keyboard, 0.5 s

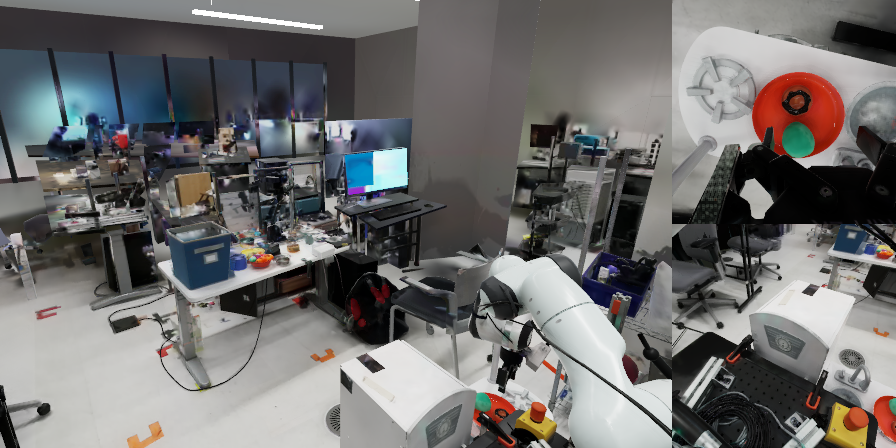R 601 971 1135, 1 100 1, -68 1 -73, 88. Camera 781, 0 31 95, 100 0 0

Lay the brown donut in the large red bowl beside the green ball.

> r1 s1 x1
